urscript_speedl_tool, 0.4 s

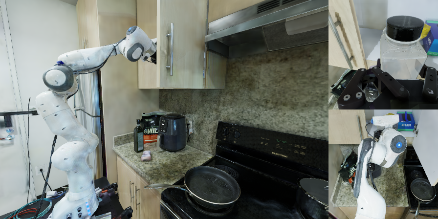R 13 -184 1011, 57 38 73, 79 -1 -61, 74. Camera 576, 0 15 99, 100 -1 0

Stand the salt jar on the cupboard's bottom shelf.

speedl(in_tool([0.041, 0.009, 0.126, 0.01, -0.01, 0.00]), a=5)
rq_move(155)
